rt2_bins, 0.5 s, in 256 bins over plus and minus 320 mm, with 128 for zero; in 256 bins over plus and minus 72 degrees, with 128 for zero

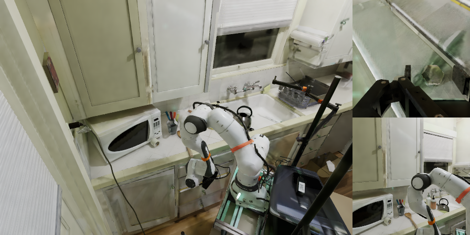R 292 -205 -154, 1 -88 -48, 35 45 -82, 61. Camera -9 792 1095, 40 -69 -60, -87 -50 0

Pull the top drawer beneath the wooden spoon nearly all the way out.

0 128 128 128 128 128 128 207
